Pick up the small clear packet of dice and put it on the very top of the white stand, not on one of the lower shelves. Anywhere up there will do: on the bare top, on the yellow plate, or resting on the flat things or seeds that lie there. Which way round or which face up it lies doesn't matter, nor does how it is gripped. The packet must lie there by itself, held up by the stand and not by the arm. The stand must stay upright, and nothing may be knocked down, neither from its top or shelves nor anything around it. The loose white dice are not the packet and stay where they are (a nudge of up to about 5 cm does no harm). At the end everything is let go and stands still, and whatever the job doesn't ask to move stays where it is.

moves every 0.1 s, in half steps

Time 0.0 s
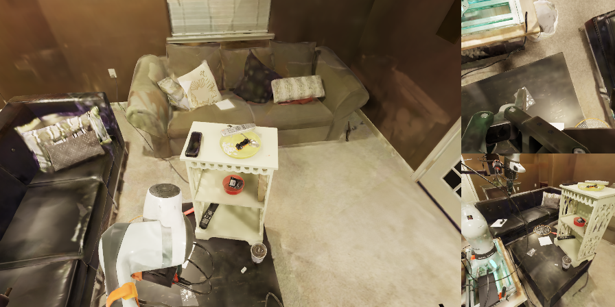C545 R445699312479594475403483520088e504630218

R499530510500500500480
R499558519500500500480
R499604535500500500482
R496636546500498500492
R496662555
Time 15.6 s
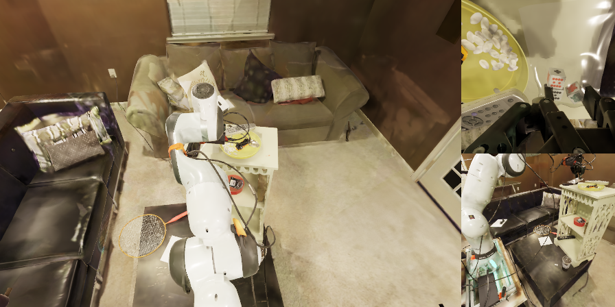C545 R479681456499590544400496506037e492652311

R500532509496500497490
R501530511
R500530512497500499490
R500528512
R501528513497500499490
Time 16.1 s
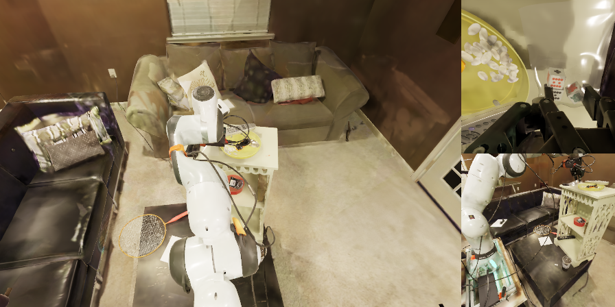C545 R479685456500591541400497506037e492652312

R501526513
R501526513
R501520513
R501514513
R499508514
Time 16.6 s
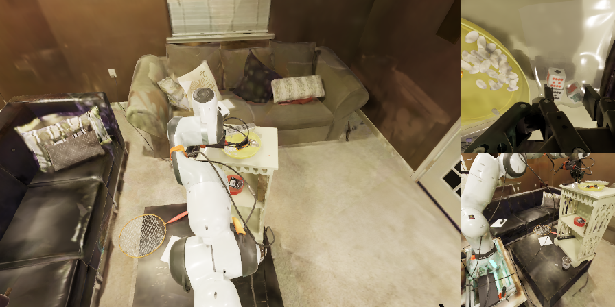C545 R479688455500592540400497506037e492653312

R500506516
R500506516
R500506516
R500504516
R500504516
R500502516
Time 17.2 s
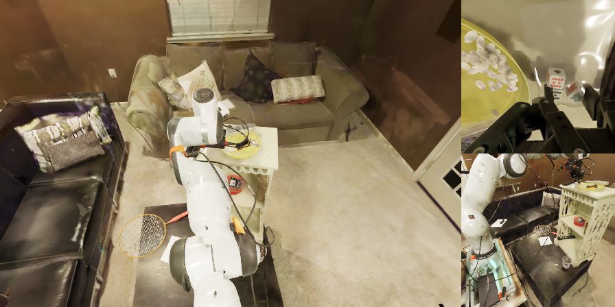C545 R479689456500592540400497506037e492653312

R501502513
R500502509
R501502506
Re499508507
hold
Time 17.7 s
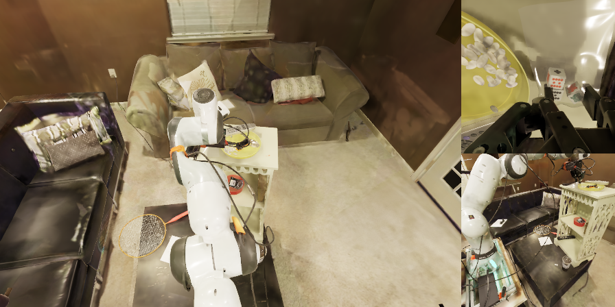C545 R479689458500591541400497506037e492655313

hold
R499502498497500499514
R499502498497500499511
R499502498497500499511
R500500496497500499505
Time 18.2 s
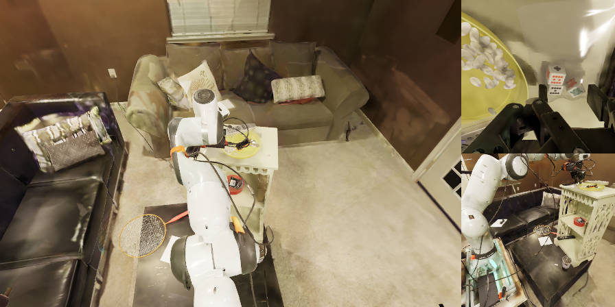C545 R479690458500591541400497506048e492656314

R501492493
R501488490
R501490490
R500494491
R501498493
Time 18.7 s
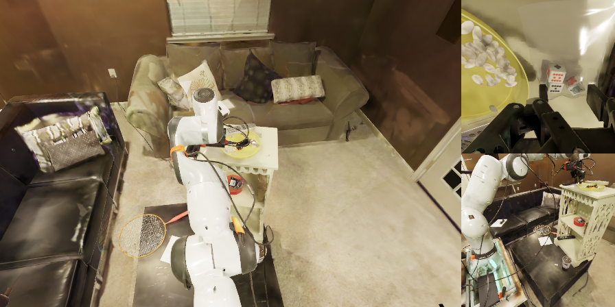C545 R479689458500591540400497506047e492656314

R500500496
R500500496
R499478487
R499456478
R501424456
R502402437
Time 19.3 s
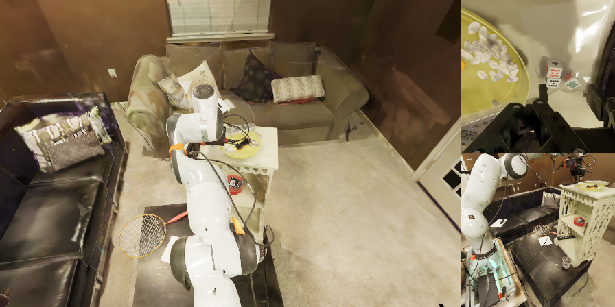C545 R479683455500592540400497506047e492654312

R504398420
R508408407
R511434407
R514456410
R514478426
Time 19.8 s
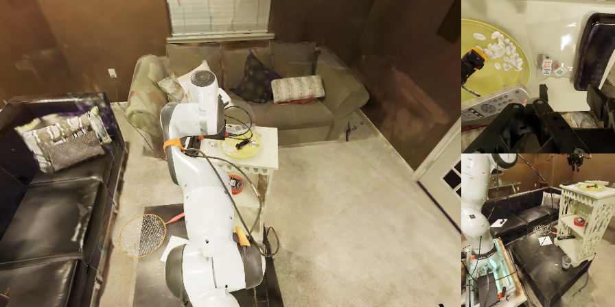C545 R479666443497591541400495506047e493643302

R515492439497502495500
R511504458499502494500
R508510473499502494500
R507510484501502493500
R505510493502502495500
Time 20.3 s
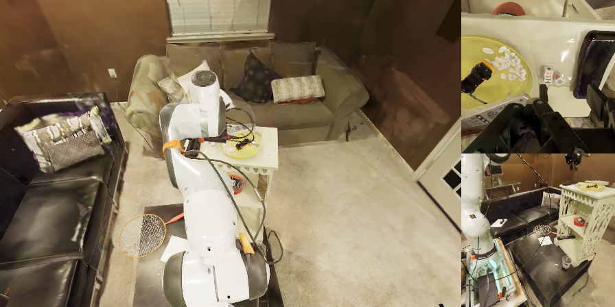C545 R480665437497592539400495505047e494638296

R507508496503502494500
R505506497503502494500
R504502498504502495500
hold
hold
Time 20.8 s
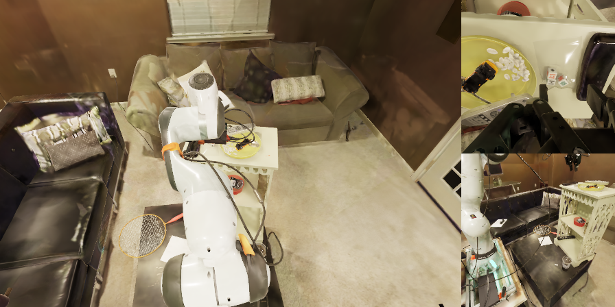C545 R481665436500592540400498505047e494637295

hold
hold
hold
hold
hold
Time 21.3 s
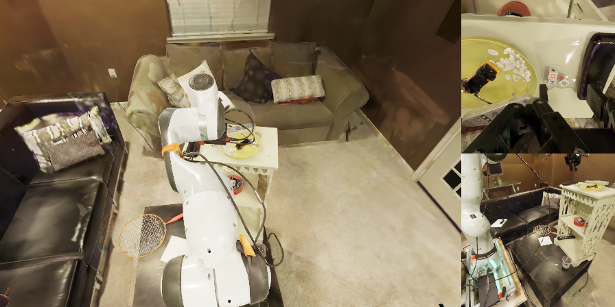C545 R481665436500591540400497506047e494636294

hold
hold
hold
hold
hold
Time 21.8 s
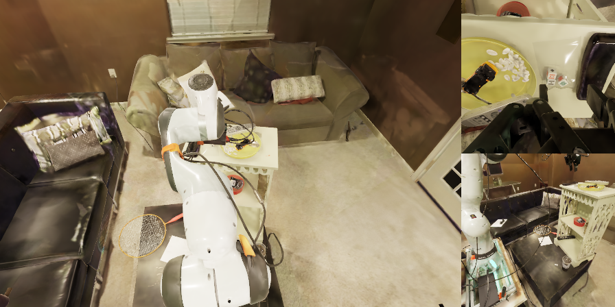C545 R481665436500591540400497506047e494636294

hold
hold
hold
hold
hold
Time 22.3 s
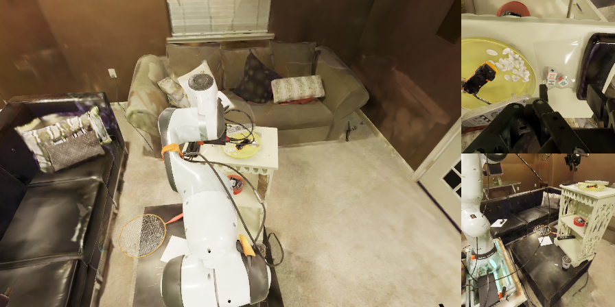C545 R481665436500591540400497506047e494636294

done
